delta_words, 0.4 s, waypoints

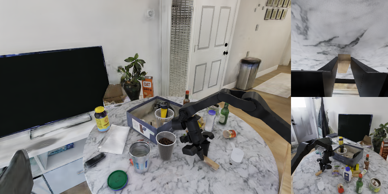R 255 575 490, 29 87 -39, 78 1 62, 20. Camera 604, -2 44 90, 100 5 0

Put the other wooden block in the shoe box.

R right 1 up 109 away 67 tipaway 6 ccw 14 tipleft 20 close 20
